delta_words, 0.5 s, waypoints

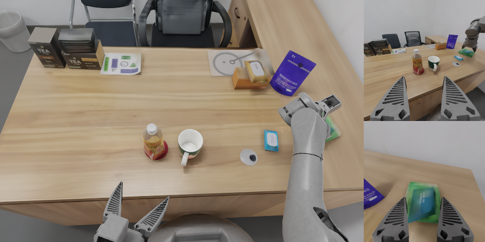R 571 713 428, 67 69 28, 39 0 -92, 111. L -69 604 130, 25 53 81, 96 0 -29, 119. Camera 773, 5 86 51, 100 -6 0

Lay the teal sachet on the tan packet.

R right 10 down 22 away 6 cw 1 L right 0 open 1
